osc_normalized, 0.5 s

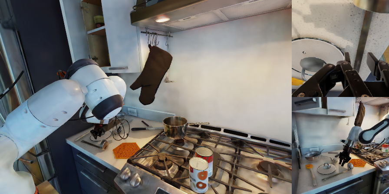R 483 305 74, -4 46 -89, -99 -11 -1, 34. Camera -9 -575 573, 75 61 -25, 61 -79 -9

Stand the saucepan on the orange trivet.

[0.139, -0.381, 0.187, 0.043, -0.020, -0.130, 0.09]
